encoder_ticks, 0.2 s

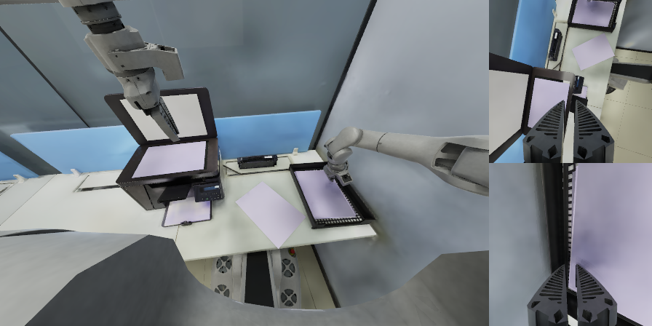R joints -9 -52 -85 -78 -80 56 51, 426 -449 37, 27 -42 -86, -13 87 -47, 23. L joints -102 59 148 -131 -63 69 -56, 246 268 451, 16 -3 -99, -92 -36 -13, 24. Base. Head 3 45. Camera -112 28 687, 71 6 -70, 5 -100 -3
1950,1453,1085,1164,1133,2691,2626,23,890,2720,3726,563,1327,2831,1408,24,0,0,2048,2085,2561

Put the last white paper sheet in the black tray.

1950,1454,1085,1164,1133,2691,2626,24,890,2720,3726,563,1327,2831,1408,25,0,0,2048,2084,2560
